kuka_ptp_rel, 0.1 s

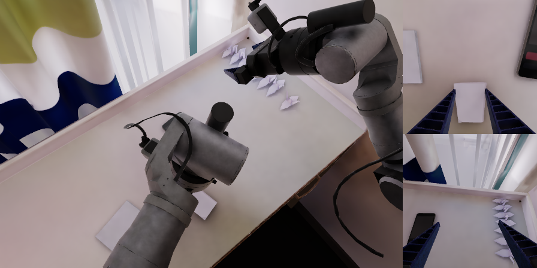R joints -27 -12 -9 -114 -14 80 -93, 534 -237 188, 80 10 -60, 13 -99 2, 103. L joints -60 23 -56 -84 42 91 9, 407 42 41, 23 6 -97, 27 -96 0, 51. Camera 197 157 713, 39 -31 -87, -62 -78 0

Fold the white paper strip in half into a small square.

L: PTP_REL {A1 0.10, A2 0.27, A3 -2.07, A4 -2.93, A5 -4.05, A6 0.59, A7 -2.49}
L: GRIP(43.2)
